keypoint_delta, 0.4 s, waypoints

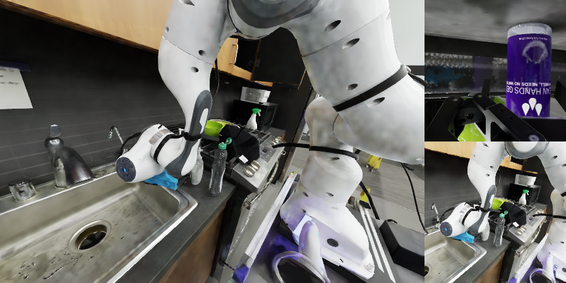R -122 347 601, 23 35 91, -97 0 24, 77. Camera 382, 5 38 92, 99 -13 0

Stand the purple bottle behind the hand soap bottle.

R486458453509502497488502501
